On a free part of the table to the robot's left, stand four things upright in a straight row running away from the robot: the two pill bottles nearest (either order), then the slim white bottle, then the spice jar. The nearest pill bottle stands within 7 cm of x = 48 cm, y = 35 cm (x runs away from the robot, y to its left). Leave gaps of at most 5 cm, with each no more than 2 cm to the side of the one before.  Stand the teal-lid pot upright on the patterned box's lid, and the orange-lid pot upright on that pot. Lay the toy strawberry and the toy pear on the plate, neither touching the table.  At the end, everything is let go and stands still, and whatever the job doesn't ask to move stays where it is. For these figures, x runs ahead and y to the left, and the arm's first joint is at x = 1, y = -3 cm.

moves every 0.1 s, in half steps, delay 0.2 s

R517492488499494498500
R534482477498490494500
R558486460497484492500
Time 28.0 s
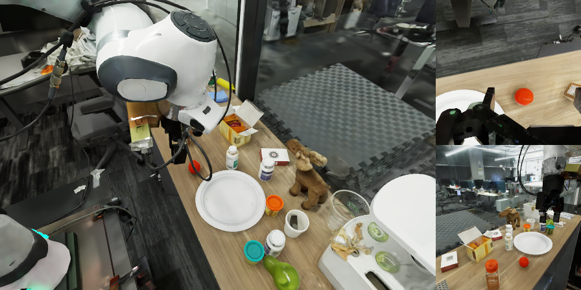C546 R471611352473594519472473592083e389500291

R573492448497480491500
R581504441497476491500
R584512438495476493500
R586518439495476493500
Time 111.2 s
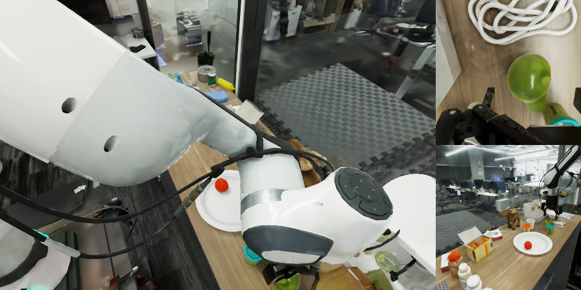C546 R544644285500600501406500467083e440521289

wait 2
R499522498498504501500
R499538498498506501500
R499548498498508501500
R506544498499508498500
R510544498499508498500
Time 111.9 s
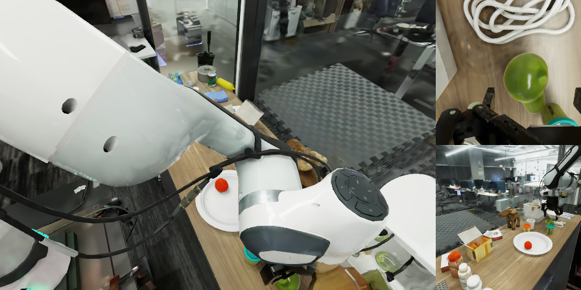C546 R542646285499600500406499467083e440521289

R513540500499508498500
R513538500499508498500
R515536499499508498500
R515536499499508498500
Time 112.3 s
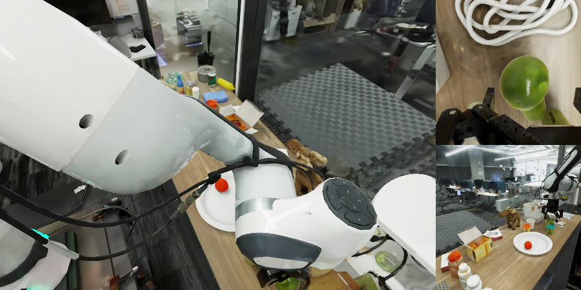C546 R542650285499600501405500468083e441522289

R515534499497506499500
R513534500497506499500
R513530500497506499500
R515524499497506499500
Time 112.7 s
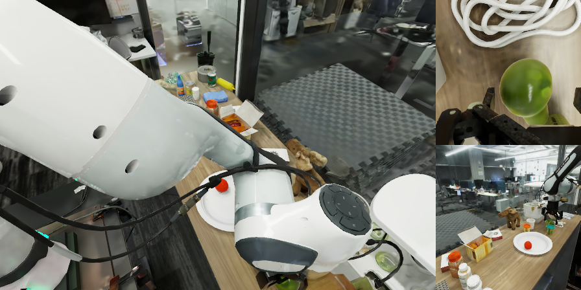C546 R542653285499600501405500468083e442523289

R515520499497506499500
R515516499497506499500
R515514499499506498500
R515514499499506498500
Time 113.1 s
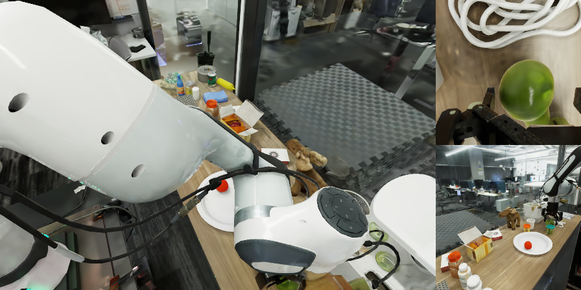C546 R542655285499600501405500468083e443524289

R513512500
R513510500
R511506500
R510500498
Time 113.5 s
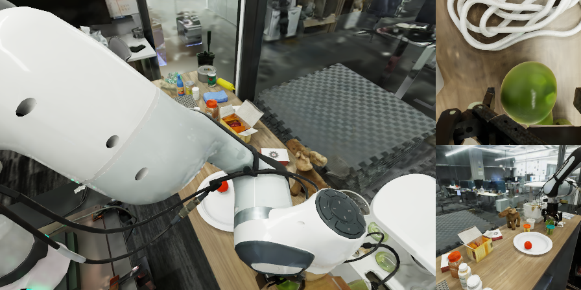C546 R542656285500600501405500470083e444525289

R506498500
hold
hold
R496498499
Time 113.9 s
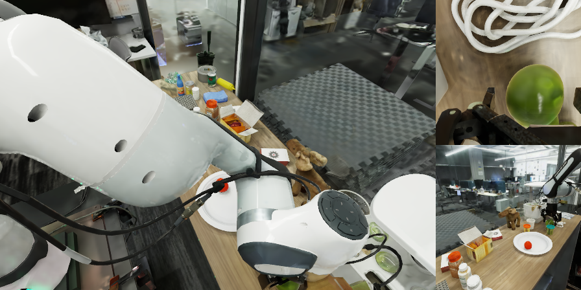C546 R544656285501600500404501471083e445526289

R496500499
R496500499
R496500499
R496500499
R496500499
R496500499
R496500499499500503460
R496500499499500503460
R496500499499500503460
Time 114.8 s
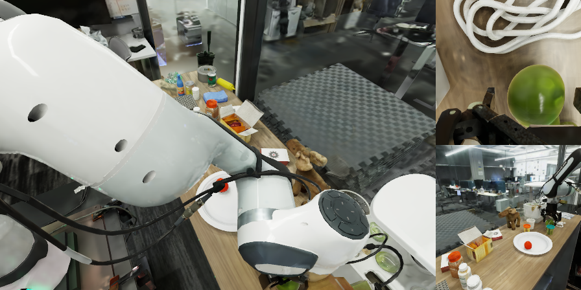C546 R544656285501600500404501470081e445526289

R498498501501500502460
R498498501500500500460
R498500501500500500460
R498500501500500500460
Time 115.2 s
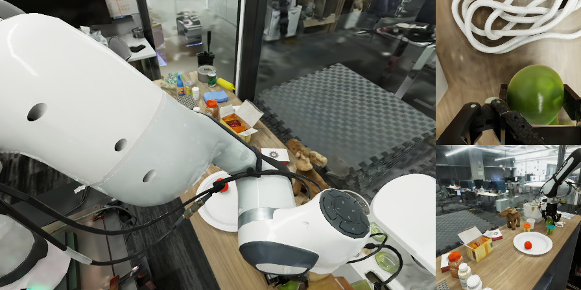C546 R544656285500600500405500470057e445526289

R498500501500500500460
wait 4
R510482509500508500490
R522464520500514500490
R518438525500526500490
